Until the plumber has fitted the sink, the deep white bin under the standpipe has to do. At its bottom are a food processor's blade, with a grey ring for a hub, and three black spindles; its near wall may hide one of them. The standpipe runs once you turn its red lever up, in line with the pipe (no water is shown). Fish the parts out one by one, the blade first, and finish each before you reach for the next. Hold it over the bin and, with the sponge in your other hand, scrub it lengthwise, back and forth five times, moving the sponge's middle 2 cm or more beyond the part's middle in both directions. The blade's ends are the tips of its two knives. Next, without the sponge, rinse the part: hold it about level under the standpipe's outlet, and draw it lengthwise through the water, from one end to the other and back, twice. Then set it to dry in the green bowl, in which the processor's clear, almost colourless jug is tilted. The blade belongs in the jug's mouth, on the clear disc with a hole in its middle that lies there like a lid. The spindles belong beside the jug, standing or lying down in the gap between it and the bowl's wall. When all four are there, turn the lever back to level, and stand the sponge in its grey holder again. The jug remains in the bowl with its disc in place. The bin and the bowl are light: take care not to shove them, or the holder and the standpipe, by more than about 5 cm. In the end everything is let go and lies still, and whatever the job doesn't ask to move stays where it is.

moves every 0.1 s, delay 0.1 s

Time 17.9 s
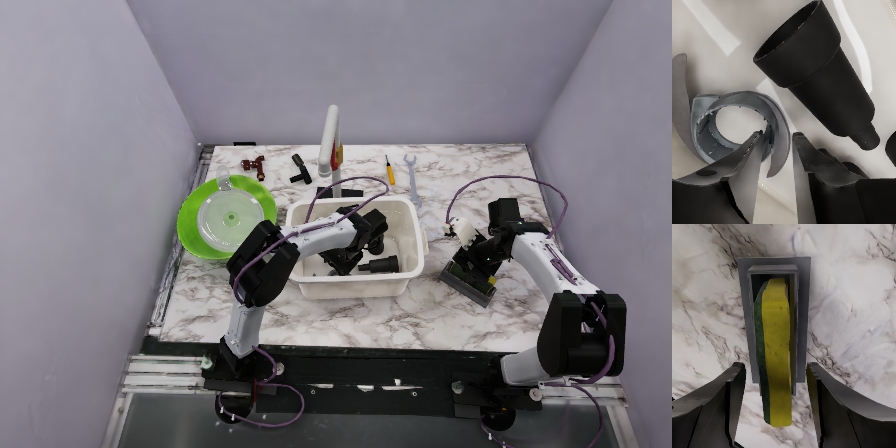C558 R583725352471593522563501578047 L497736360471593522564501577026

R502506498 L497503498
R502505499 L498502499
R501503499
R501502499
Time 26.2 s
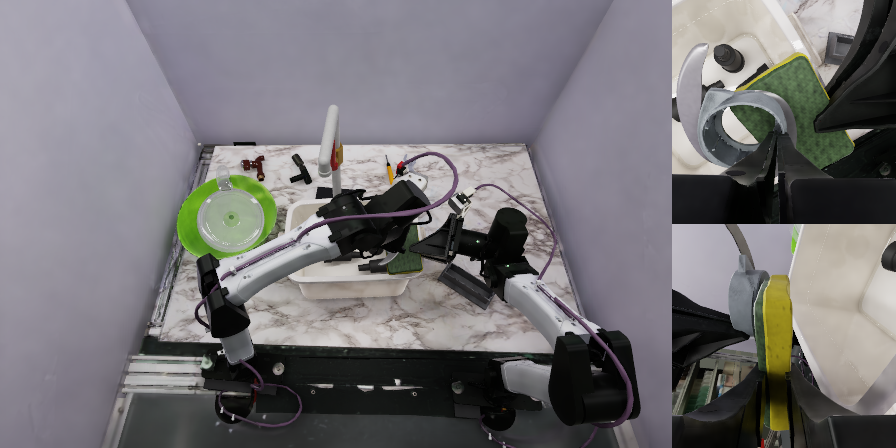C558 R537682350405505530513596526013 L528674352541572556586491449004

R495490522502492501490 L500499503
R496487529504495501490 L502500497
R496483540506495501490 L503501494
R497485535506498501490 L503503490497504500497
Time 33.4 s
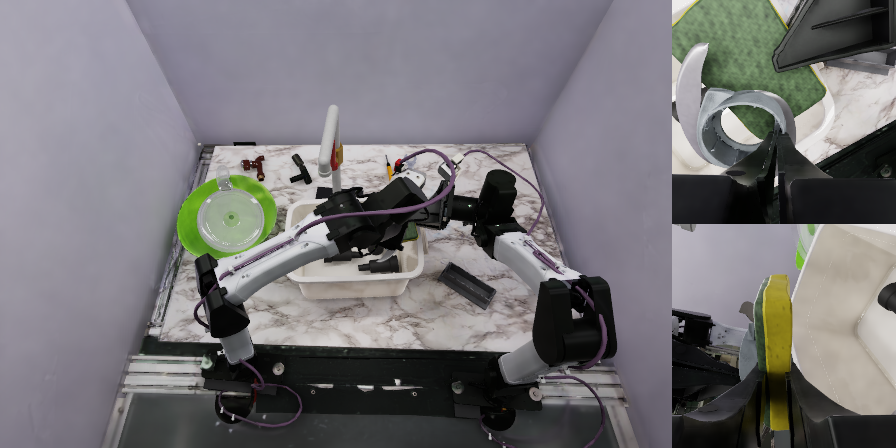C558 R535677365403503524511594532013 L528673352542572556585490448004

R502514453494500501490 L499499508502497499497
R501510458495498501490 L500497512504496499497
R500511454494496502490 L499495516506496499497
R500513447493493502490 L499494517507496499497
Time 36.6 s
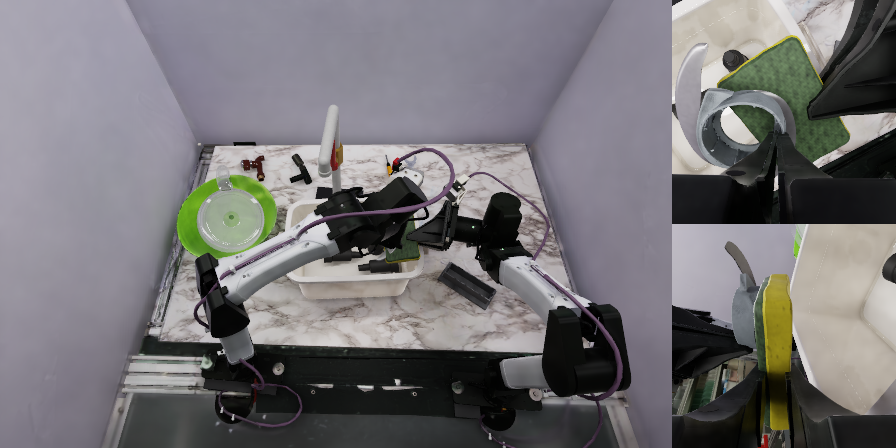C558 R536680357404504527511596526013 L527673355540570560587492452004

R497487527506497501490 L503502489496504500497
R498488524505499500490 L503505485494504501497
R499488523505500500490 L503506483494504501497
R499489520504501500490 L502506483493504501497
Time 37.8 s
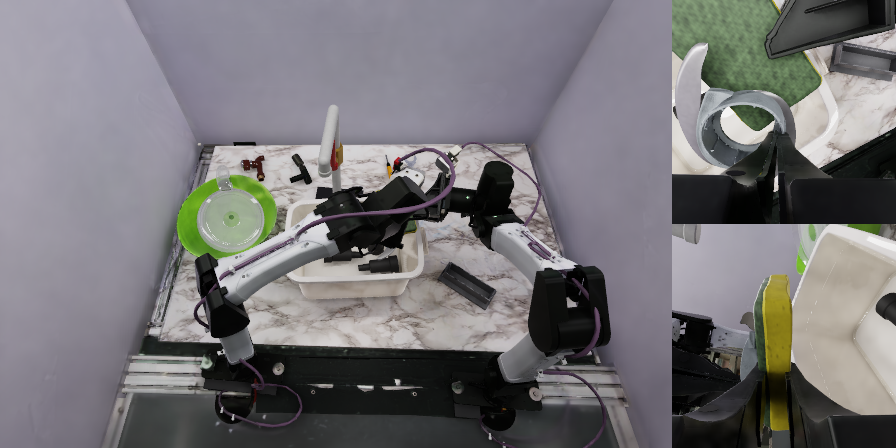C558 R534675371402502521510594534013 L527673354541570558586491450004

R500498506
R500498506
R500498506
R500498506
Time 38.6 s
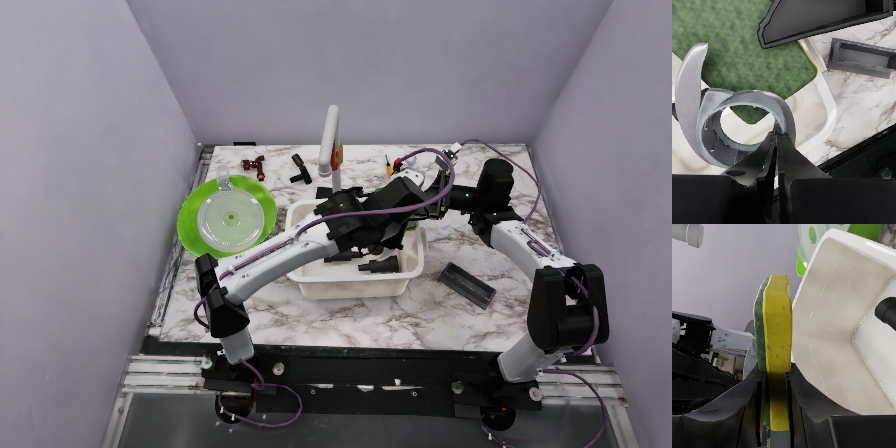C558 R534674372402502521509593535013 L528673353541571557586491450004

hold
hold
hold
hold
R505512503
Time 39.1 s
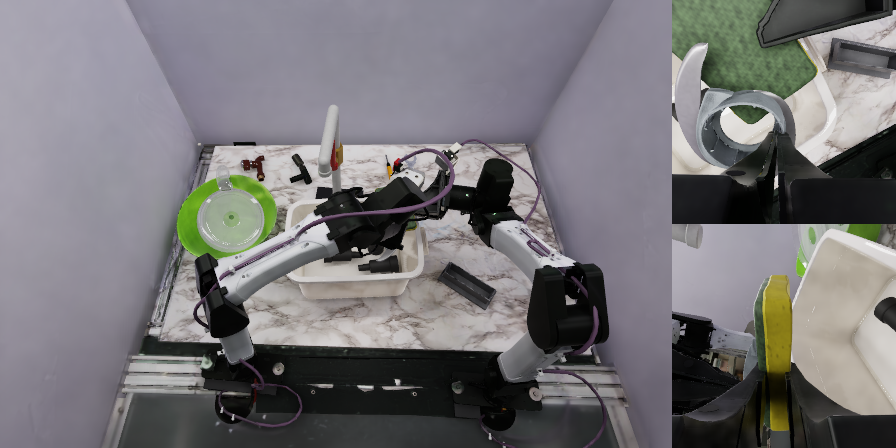C558 R534675372402502522510593534013 L528673353541571557586491450004

R510524505
R523526497498504499490
R534527488494507499490 L500497502
R543527477490510498490 L500494504
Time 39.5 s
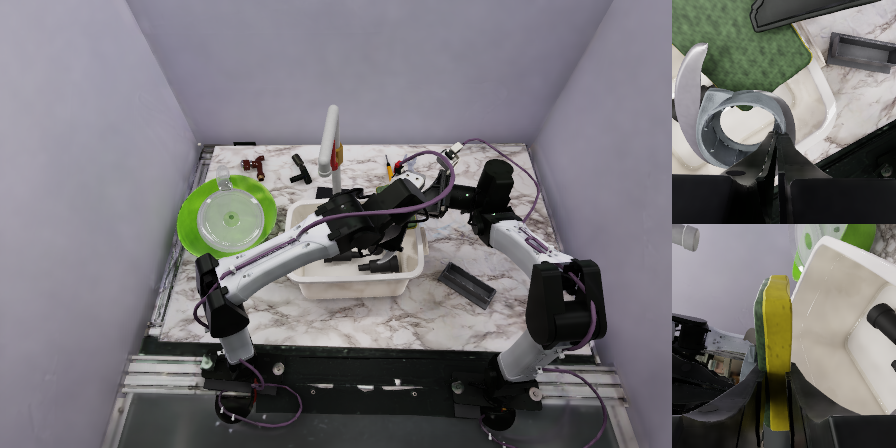C558 R536677374403502524510593536013 L528675352541572555585490449004

R544518468491510498490 L500493505503498499497
R541511463493510499490 L500493505503498499497
R539511461493509499490 L500493505503498499497
R538514461492510500490 L496496509502502504497
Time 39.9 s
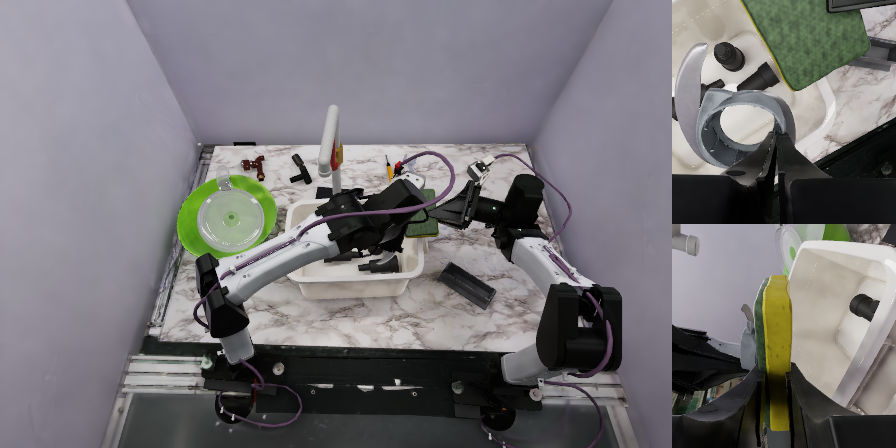C558 R550677368408503538516594531013 L528675352541573555585490449004

R538516462491511500490 L493500512502506508497
R532517464491510501490 L491503513502509511497
R519518472492505501490 L487509518501512515497
R506521480492500502490 L484512523500513518497
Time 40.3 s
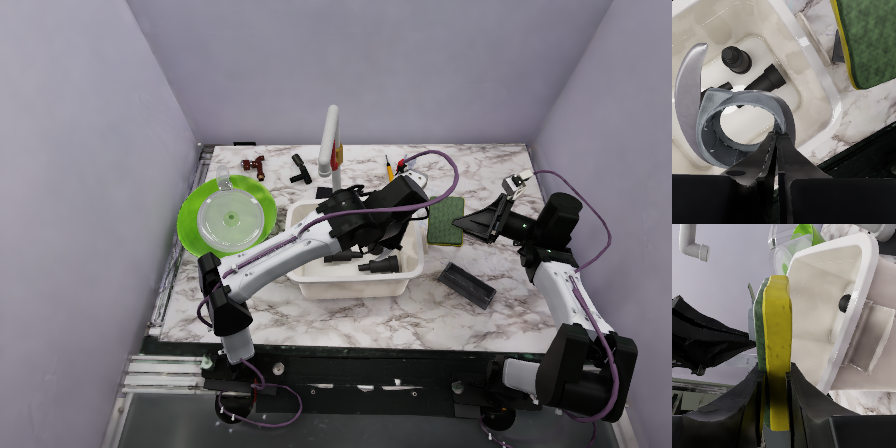C558 R564674360416504554522593528013 L526675354539574555583497445004

R499524486491497502490 L482513528500516520497
R498525488491496503490 L480514530499518522497
R498524488492496502490 L479516530499519523497
R498523489492496502490 L478516531499520523497
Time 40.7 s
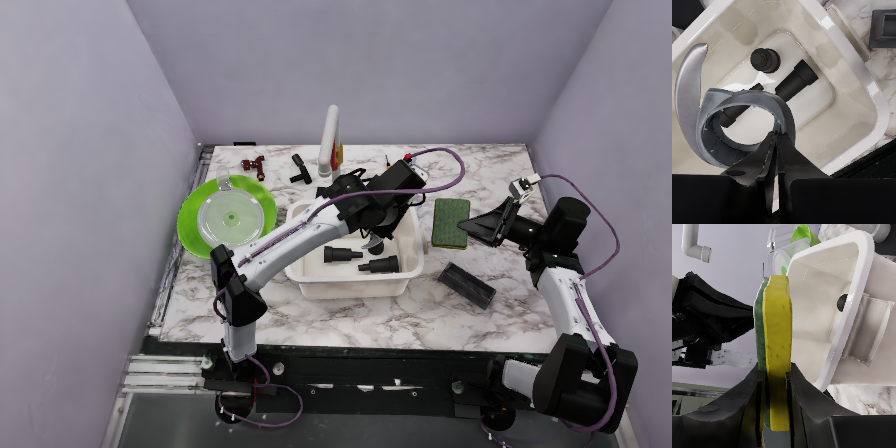C558 R564674359416505554522594527013 L523678362532580551577510437004

R498521490493497502490 L477516530498520523497
R499514494495498502490 L476516530498520523497
R499508496 L476515531498520522497
R500501499 L475516531498521522497
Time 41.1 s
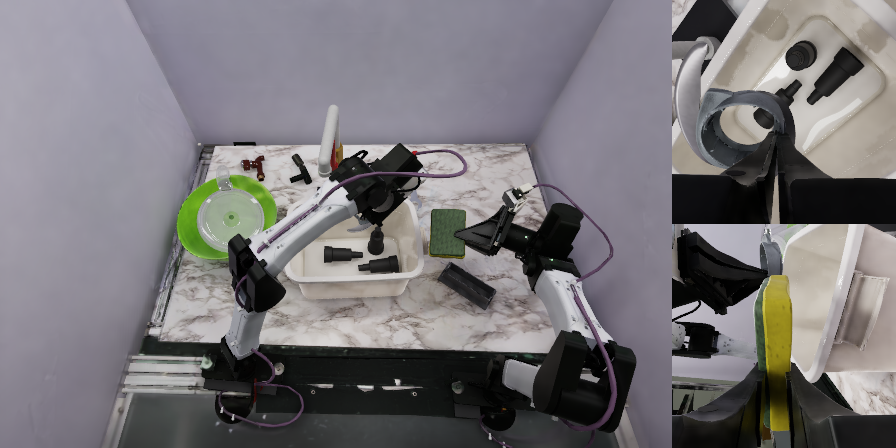C558 R563680356414507551520596521013 L518682373523585547563524426004

L476516531498520521497
R501498501 L478515533498519519497
R501498501 L477508524499513512497
R501498501 L475500515499508506497
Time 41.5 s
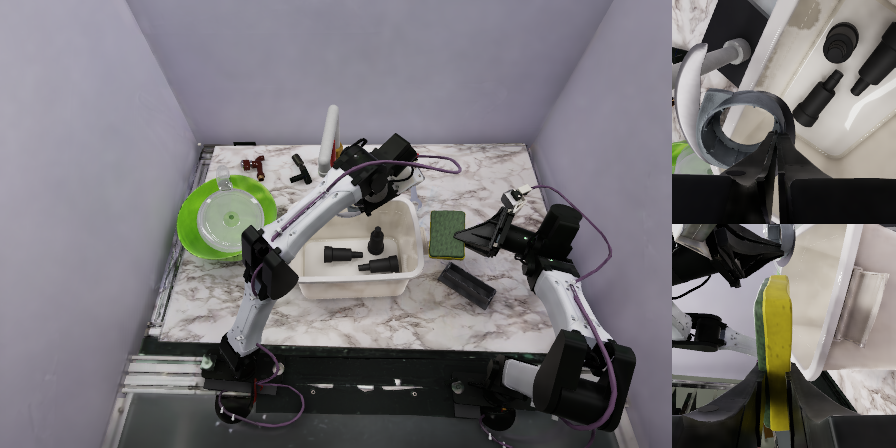C558 R563680356414506550519596520013 L512688384513589544544534417004

R501498501 L468495500500504502497
R501498501 L465492491500502499497
R501498501 L465488478502501497497
L471484472504501494497
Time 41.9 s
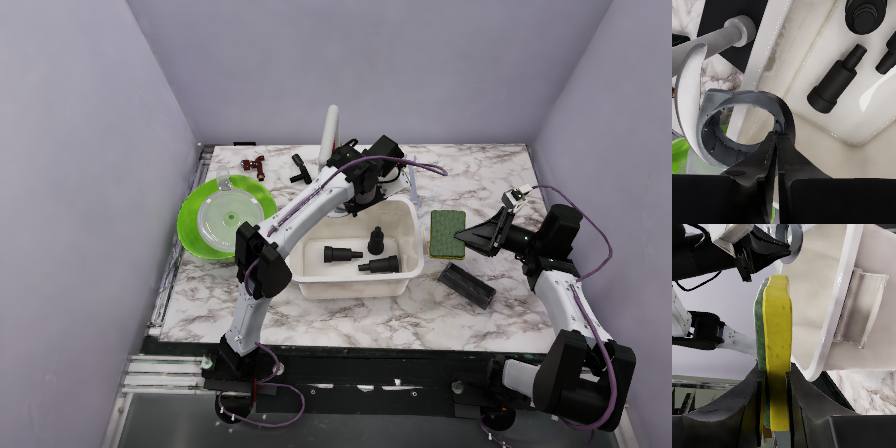C558 R563680356414506550519596521013 L502691381508591540541534415004

L476489469504501494497
L478496467502501496497
L480502466501501497497
L481505463500502498497
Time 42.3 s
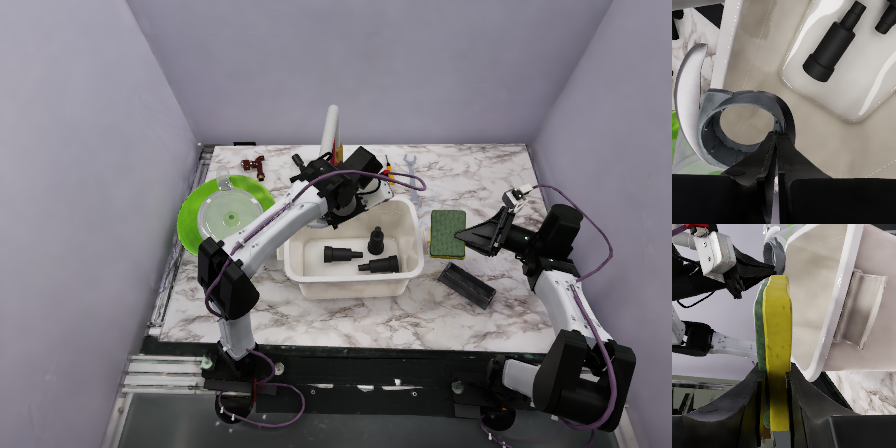C558 R563680356414506550519596522013 L493689371510591541541534416004

L487502473
L482497479501501498497
L476495484501501499497
L468496487
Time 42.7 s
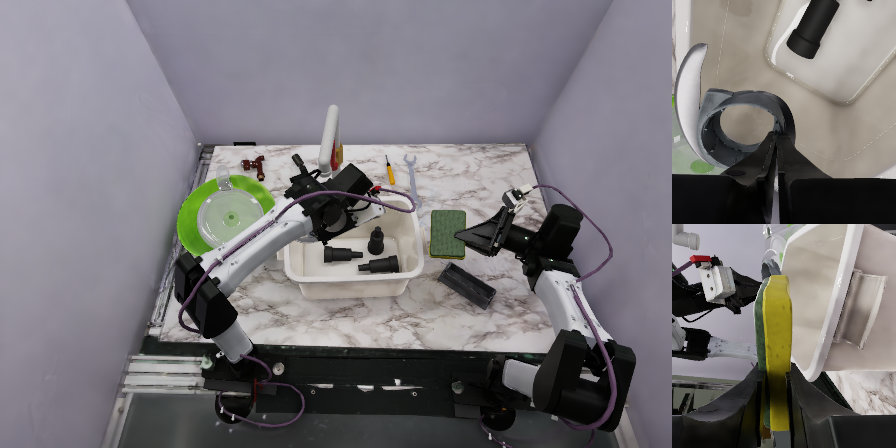C558 R563680356414506550519596521013 L488689364511591541540534415004

L465493491500500499497
L483496497500499499497
L502504499499499500497
L521509503497501501497
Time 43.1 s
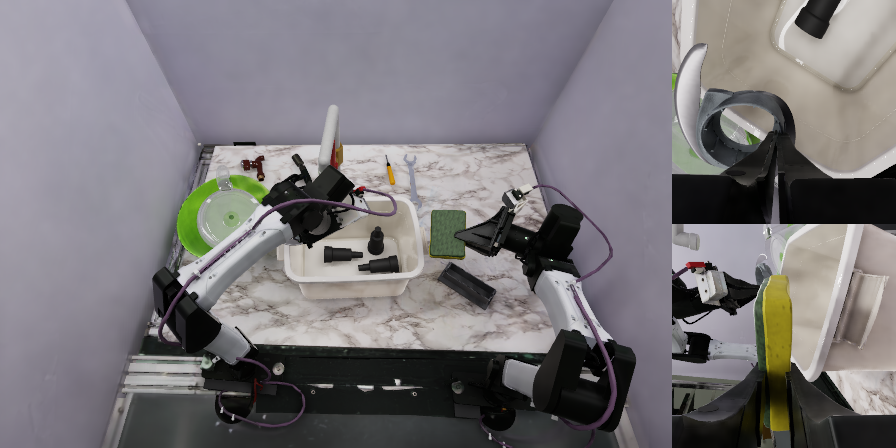C558 R563680356414506550519596521013 L481687362512589544543535417004

L530511508497502502497
L531505522497501502497
L528497532
L521492532499500500497
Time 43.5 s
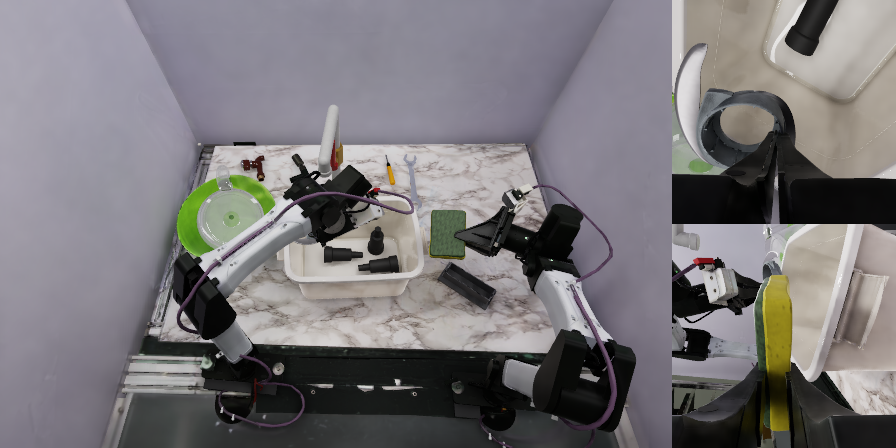C558 R563680356414506550519596521013 L490690365510591541540534415004

L517492533
L513494533498500502497
L512495533497500502497
L518500528497500502497
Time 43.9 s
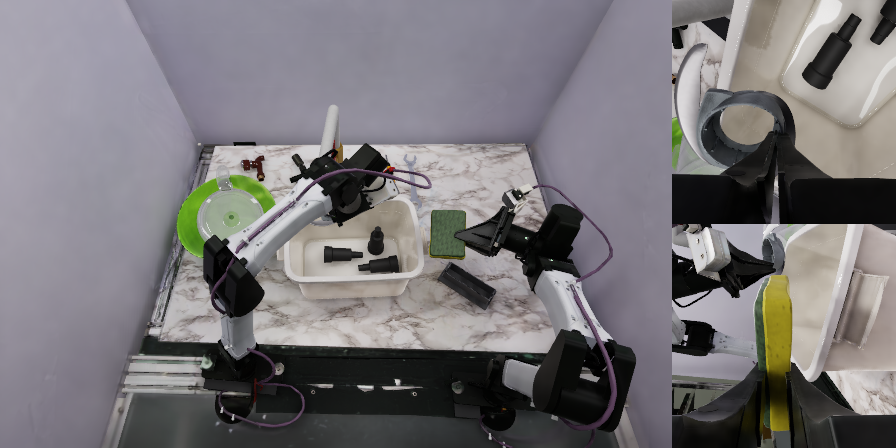C558 R563680356414506550519596521013 L499687376511590543542535416004

L522503521497500502497
L526505513498501501497
L528507507498502500497
L510503501499502500497
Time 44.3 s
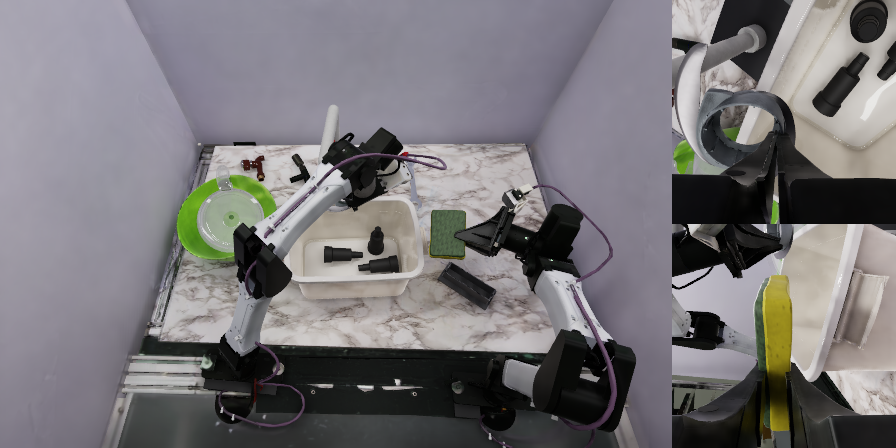C558 R563680356414506550519596521013 L507687385512589543542535416004

L494497499500502499497
L476494493
L467491489501500498497
L465486480503499496497
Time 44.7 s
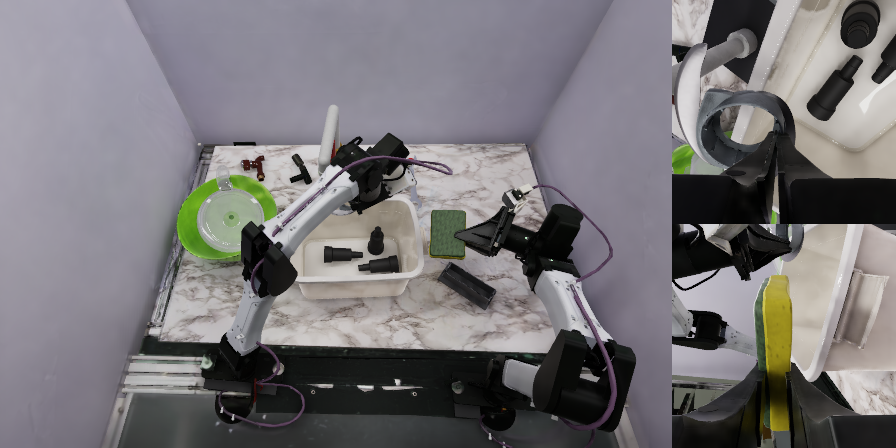C558 R563680356414506550519596521013 L507691383509591540540534415004

L469485474504499494497
L475490469504500495497
L478496467502501496497
L480501466
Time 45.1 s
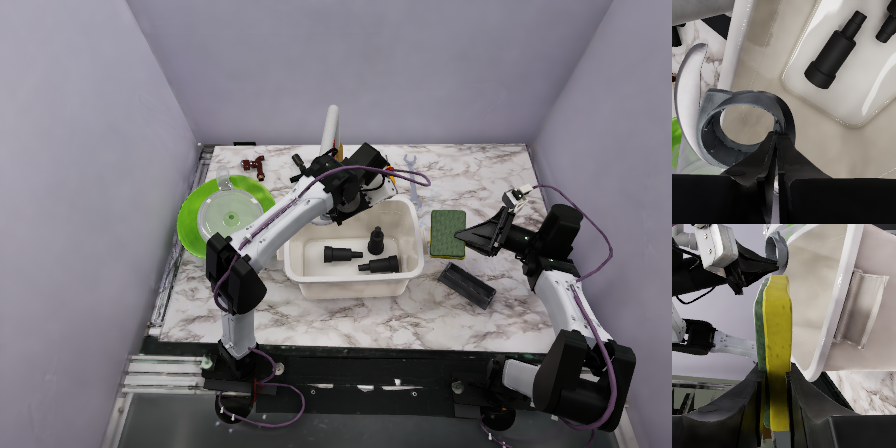C558 R563680356414506550519596521013 L496689375510591541541534416004

L480504464500501498497
L486502474
L481498480501501498497
L475496483501501499497
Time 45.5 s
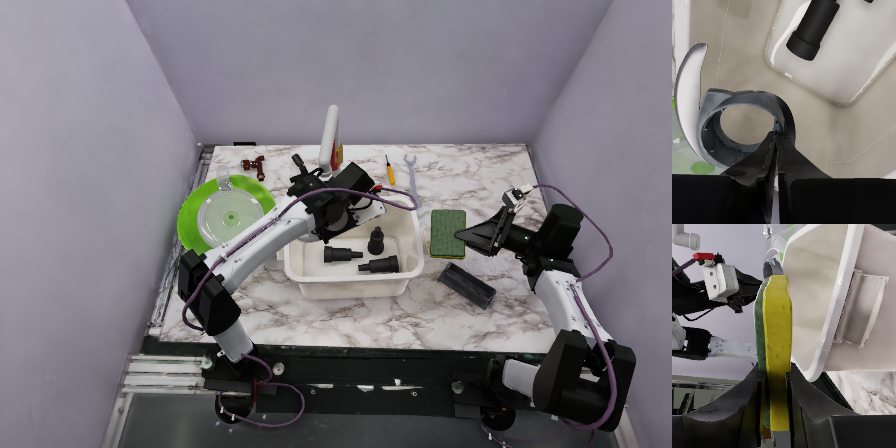C558 R563680356414506550519596521013 L489690365510591540540533415004

L468496487
L466492491501500499497
L484495498500499499497
L502504499499499500497
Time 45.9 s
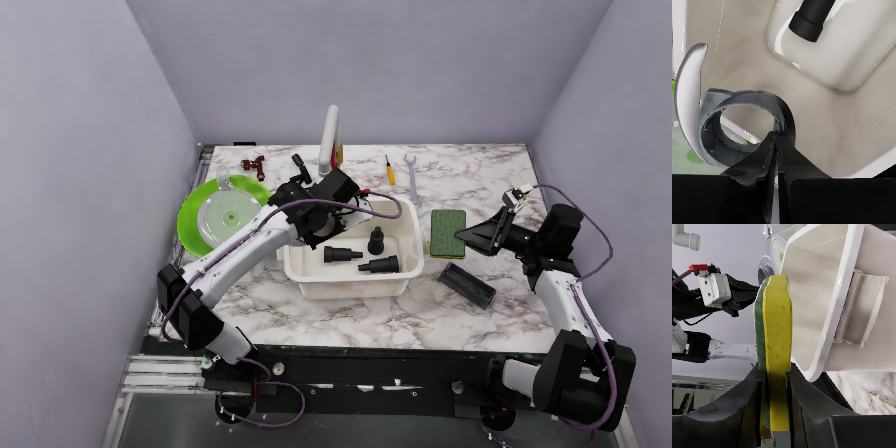C558 R563680356414506550519596521013 L482687361512590543542535416004

L521509503497501501497
L530510509497502502497
L532504523498501501497
L529497532499501501497
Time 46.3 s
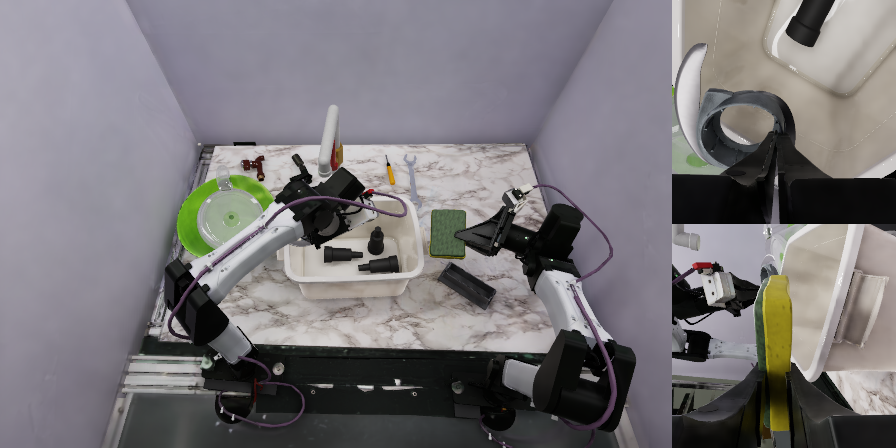C558 R563680356414506550519596521013 L487690363511591541540534415004

L521493533
L518492533
L513493534498500502497
L512494534497500502497
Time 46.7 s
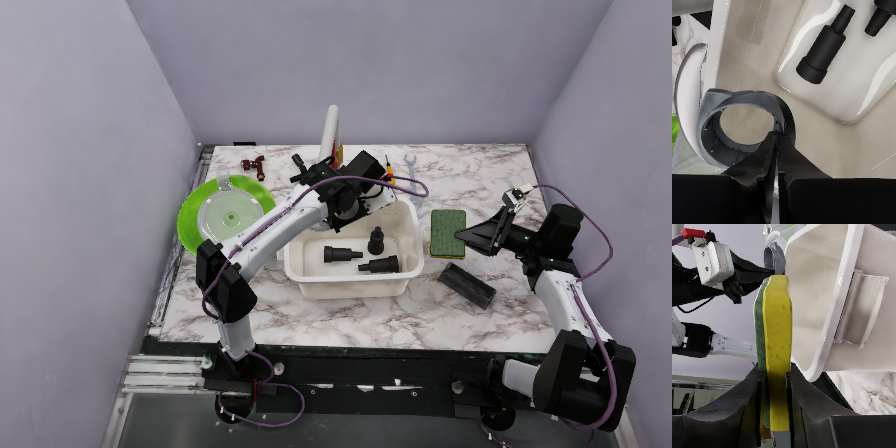C558 R563680356414506550519596521013 L497688373512590542541534415004

L515499527497500502497
L514503517497500502497
L512504509497501502497
L509502505497501501497
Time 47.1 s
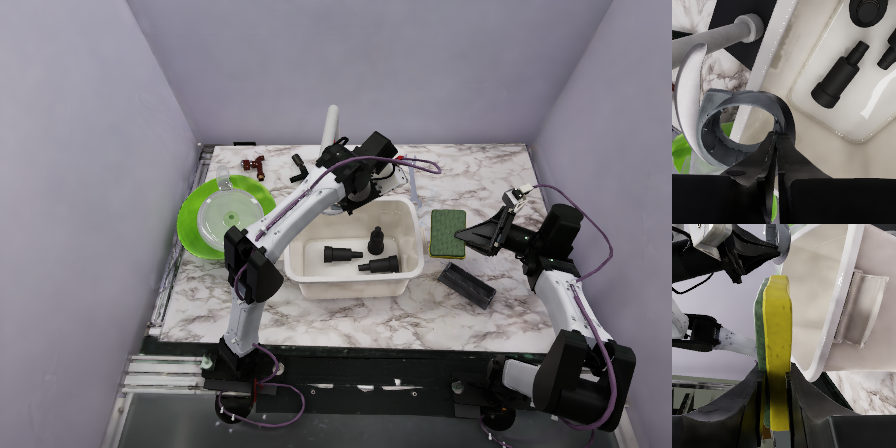C558 R563680356414506550519596521013 L504687383511590543542535416004

L508502503
L508502501
L509504499
L509505498498501500497
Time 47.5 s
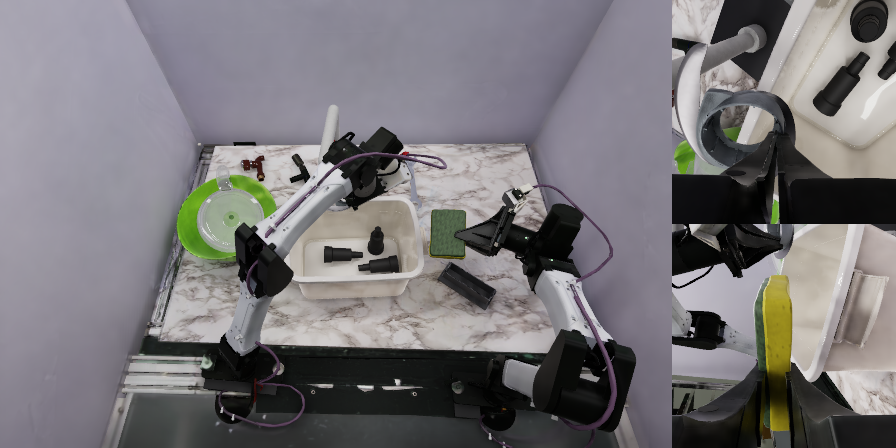C558 R563680356414506550519596521013 L507687385511590543542535416004

L509505497
L509504498
L510503499
L508504499
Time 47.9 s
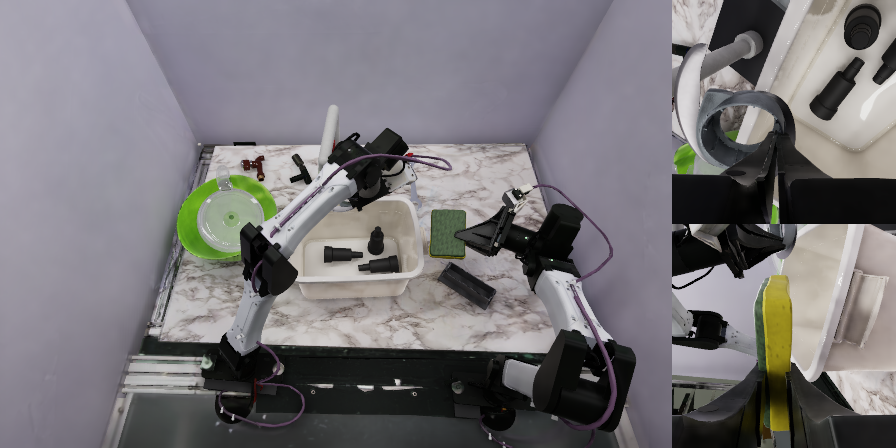C558 R563680356414506550519596521013 L510687385512590543541535416004

L504504498
L500503497
L499501498
L499501498
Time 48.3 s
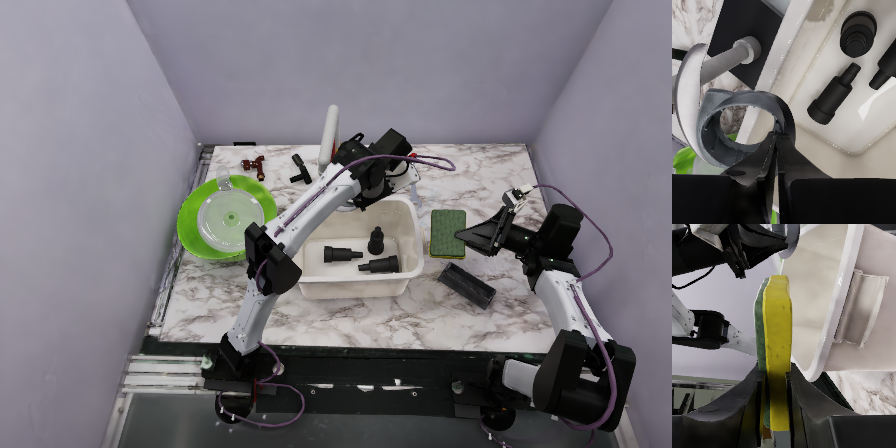C558 R563680356414506550519596521013 L511688385512590542541534416004

L499501498
L500502499
L500502499
hold
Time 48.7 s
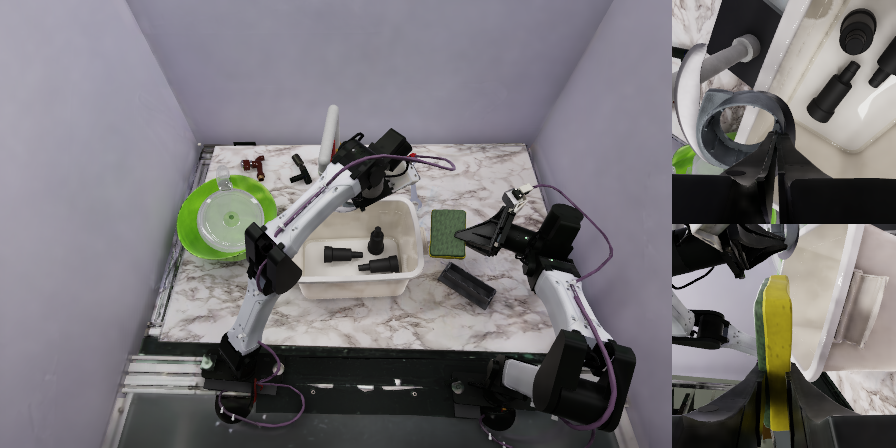C558 R563680356414506550519596521013 L510688385512590542541534415004

hold
hold
hold
L487498493503496503497
L473496486507491507497
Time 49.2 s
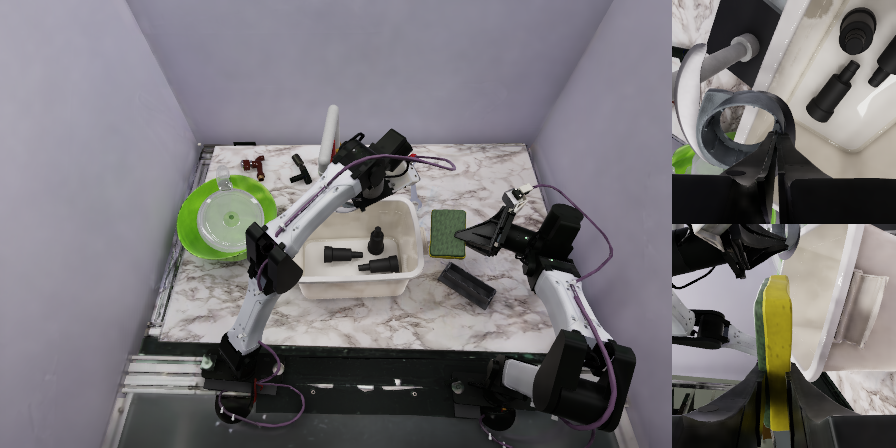C558 R563680356414506550519596521013 L510688385511590541541534415004

L472495486507491508497
L468484485511491506497
L465477486513491504497
L459481483512491506497
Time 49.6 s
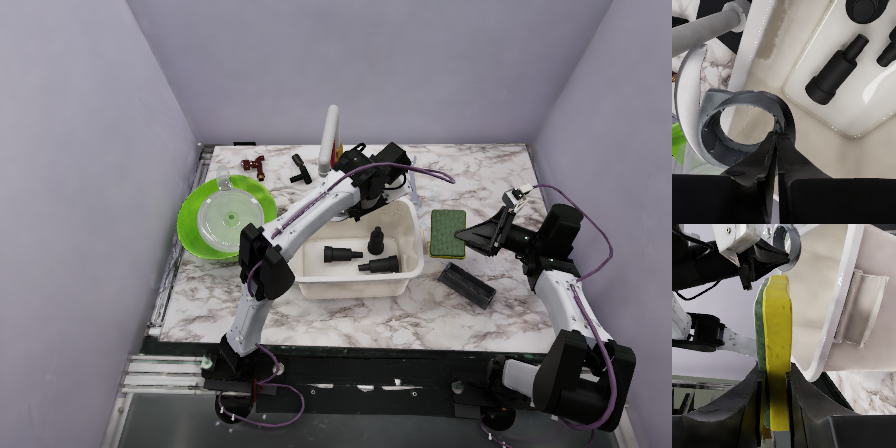C558 R563680356414506550519596521013 L503691380499590543543539418004

L456482483512491506497
L456485486512491506497
L454489485512491507497
L465489491511492505497
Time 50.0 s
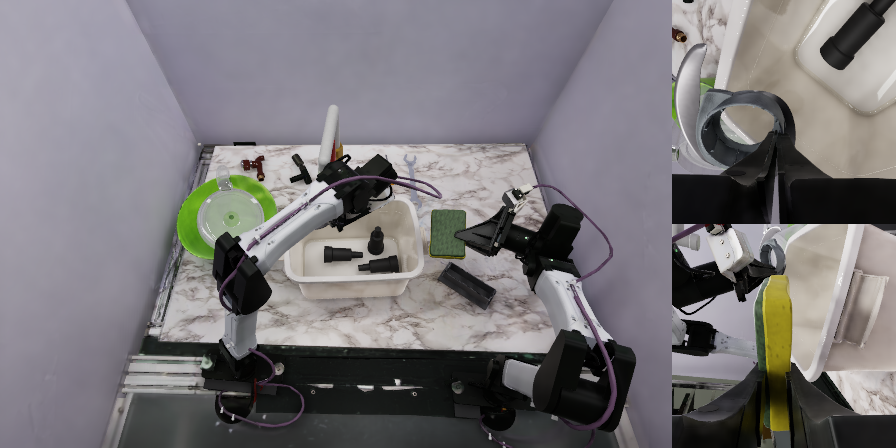C558 R563680356414506550519596521013 L491689373489587548545547424004

L463489492511492504497
L460489493512492503497
L451491490512491505497
L447492492513489503497
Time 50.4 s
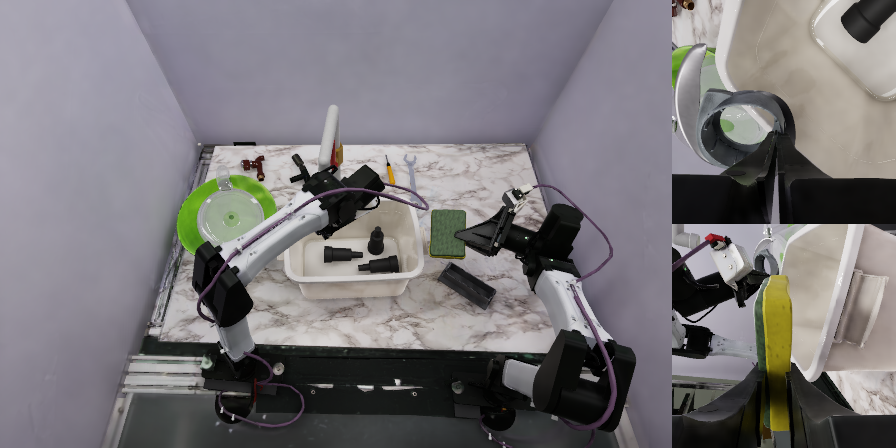C558 R563680356414506550519596521013 L480688368482583552547554430004

L445493497515486501497
L445497501515485500497
L447503504515483497497
L449507507516482493497
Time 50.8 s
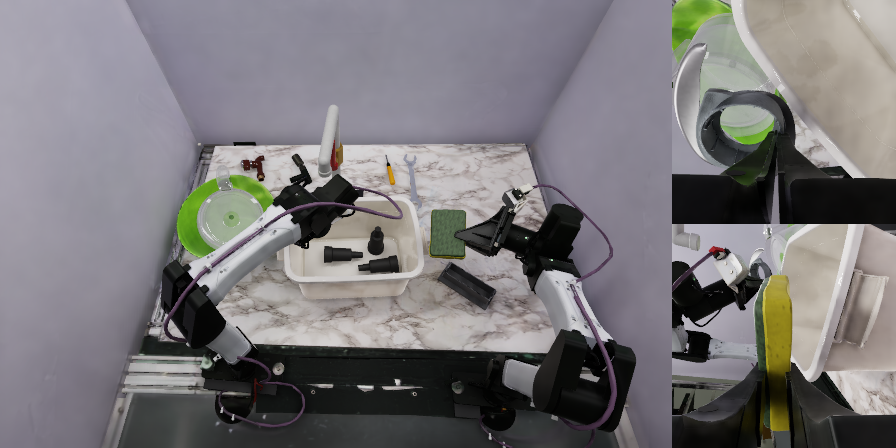C558 R563680356414506550519596521013 L465688366476578557555560441004

L461506508514485493497
L467503510516484491497
L473501513517484488497
L473501515519483486497
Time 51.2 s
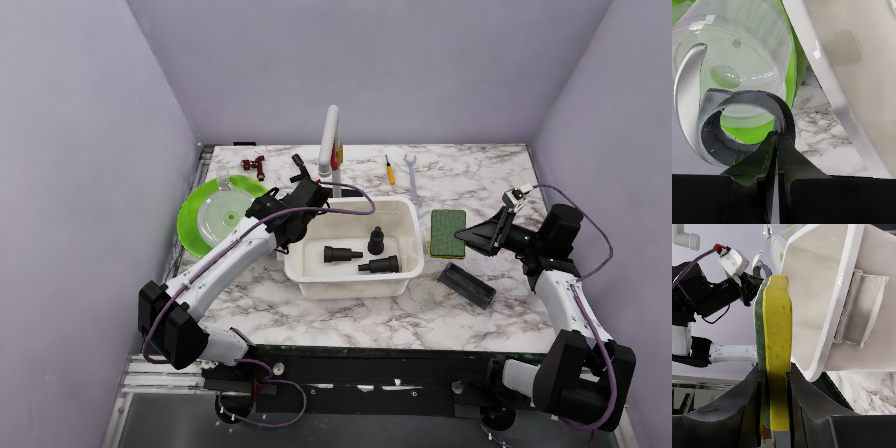C558 R563680356414506550519596521013 L455690366474575560566560454004

L472499515519482484497
L479497517520483482497
L483497518521484481497
L486498518520485480497
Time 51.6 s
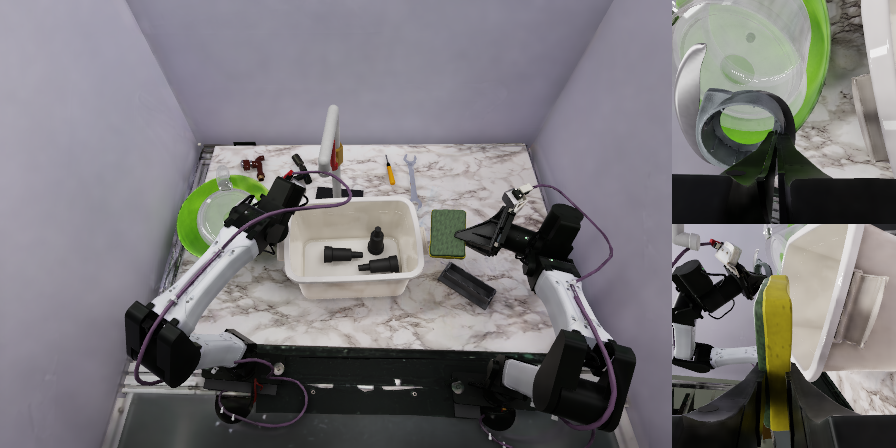C558 R563680356414506550519596521013 L446690370473569567582553478004

L487497518521485480497
L488495519521486479497
L488494520522486479497
L488494520522486479497
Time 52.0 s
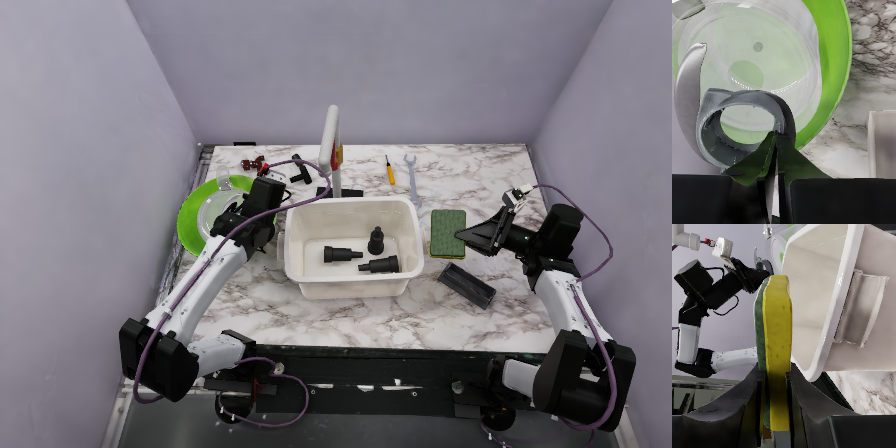C558 R563680356414506550519596521013 L442690373474564572591542496004

L490494519521488481497
L493494516518490484497
L494495513515492487497
L493496510512493490497
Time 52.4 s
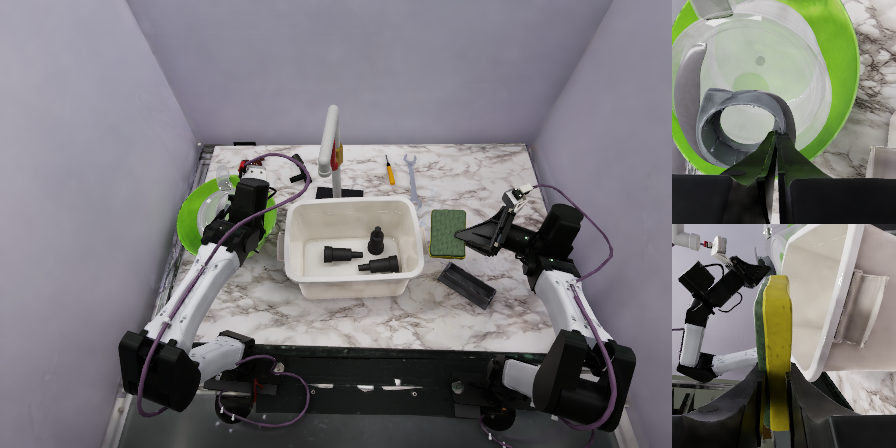C558 R563680356414506550519596521013 L438690377474558577596527512004

L491498507511494492497
L489499505510494493497
L490499504509494494497
L492497505508496495497
